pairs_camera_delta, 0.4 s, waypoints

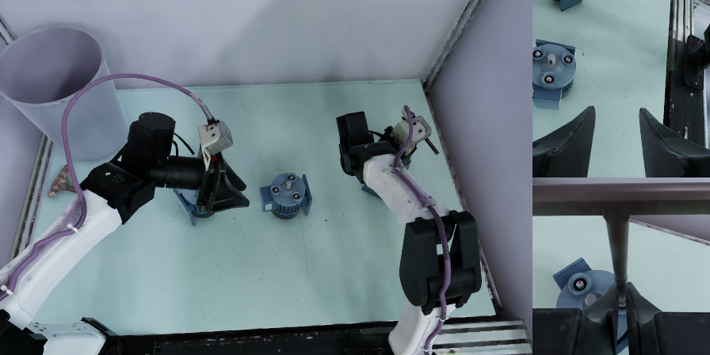R 331 -45 902, 88 -17 44, 38 80 -46, 7. L -46 27 724, 93 8 35, 22 66 -72, 39. Camera 926, 2 -47 -88

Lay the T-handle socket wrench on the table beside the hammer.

R: position x=-4 y=-4 z=+4 rotation rx=+0.5 ry=-5.0 rz=-3.6 grip=-7 | L: position x=+0 y=+0 z=+0 rotation rx=+0.0 ry=+0.1 rz=+0.1 grip=+1
